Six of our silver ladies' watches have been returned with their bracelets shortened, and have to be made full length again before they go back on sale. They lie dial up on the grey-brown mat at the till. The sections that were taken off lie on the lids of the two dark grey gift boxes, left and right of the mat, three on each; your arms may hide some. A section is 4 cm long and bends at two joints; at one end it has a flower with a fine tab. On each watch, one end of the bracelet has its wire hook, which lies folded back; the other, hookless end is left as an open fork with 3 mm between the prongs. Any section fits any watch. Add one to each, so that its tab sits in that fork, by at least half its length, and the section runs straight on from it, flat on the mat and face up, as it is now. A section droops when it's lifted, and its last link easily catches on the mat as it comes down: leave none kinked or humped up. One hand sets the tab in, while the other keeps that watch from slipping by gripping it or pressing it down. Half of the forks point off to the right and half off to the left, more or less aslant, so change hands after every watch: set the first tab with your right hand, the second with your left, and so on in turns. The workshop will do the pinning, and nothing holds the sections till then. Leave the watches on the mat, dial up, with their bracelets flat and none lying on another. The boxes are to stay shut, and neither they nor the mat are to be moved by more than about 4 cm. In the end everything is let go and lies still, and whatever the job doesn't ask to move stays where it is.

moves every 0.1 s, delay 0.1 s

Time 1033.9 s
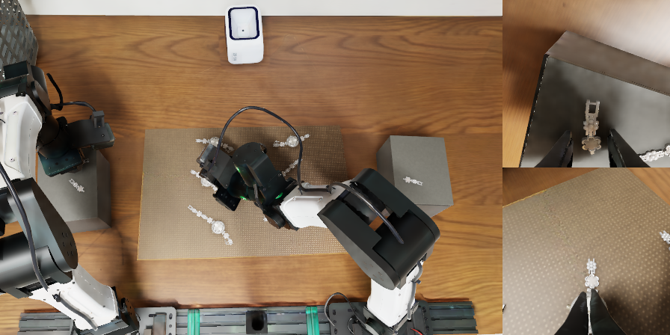C569 R481718327428560536545500589002 L416699326500600497546498411022

L501501498
L501501498
L501501498
L501501498
L501501498
L501501498
L501501498500501500486
L501501498500501500486
L502501496499501500493
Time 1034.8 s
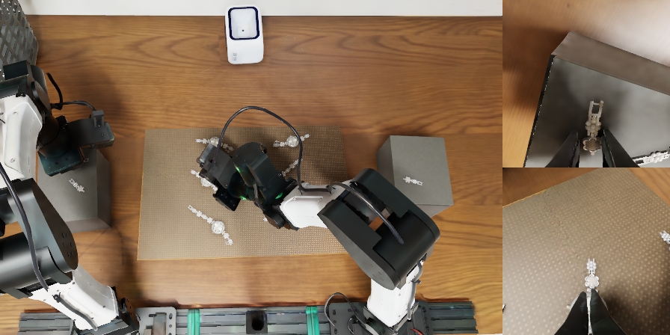C569 R481718327428560536545500589002 L416699327500600499546499411013

L502501495
L502501496
L501501497
L500499498499501500506
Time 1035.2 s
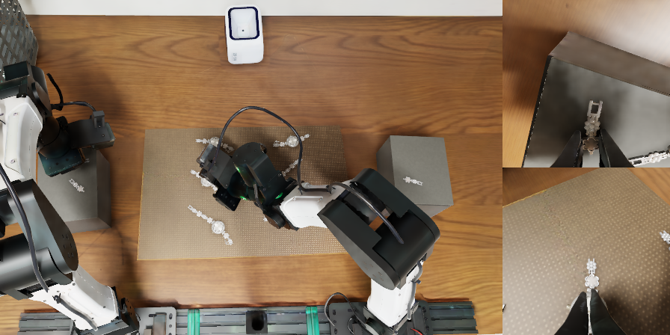C569 R481718327428560536545500589002 L416699326500600499546499411011

L500496499
L499494500
L499492501
L500489502
L501486505
L499486508
L497486511504500502500
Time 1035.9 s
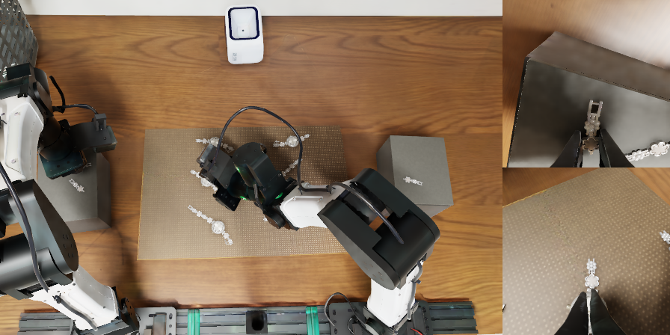C569 R481718327428560536545500589002 L417699324501600495546495411011

L495487511504500502500
L496487511504500502500
L496488510504499502500
L495488510504499502500
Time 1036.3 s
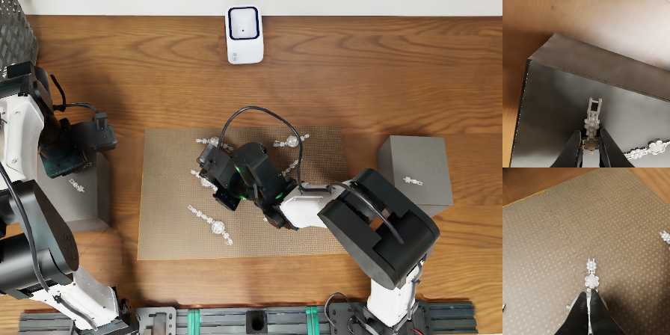C569 R481718327428560536545500589002 L418698325501600495545496411011

L496491507503499501500
L497495504
L498498502
hold
